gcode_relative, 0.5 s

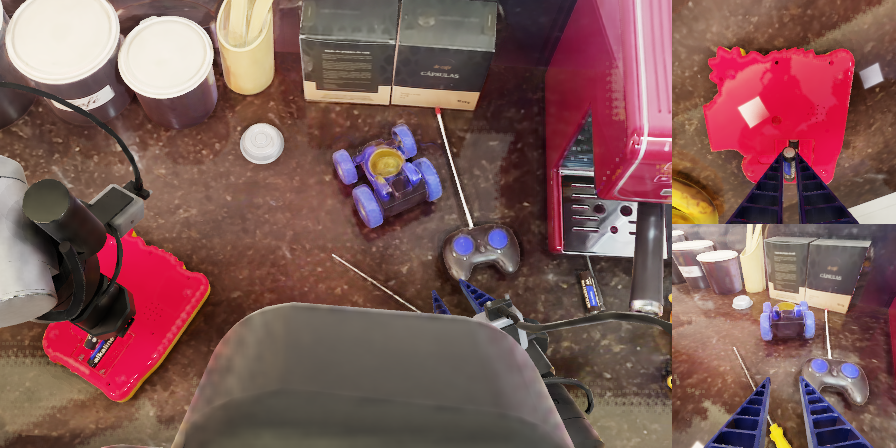R 305 -121 69, 83 44 -34, 47 -88 0, 31. L 255 254 68, 8 -5 -100, -45 -89 1, 13. Camera 61 -13 931, 34 2 -94, 7 -100 0

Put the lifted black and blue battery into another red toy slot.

T1 G91 G1 X0.0 Y0.0 Z0.0 A0.0 B0.0 C0.0 S31.7
T2 G91 G1 X-1.6 Y8.9 Z-2.3 A0.8 B0.1 C-1.3 S0.0
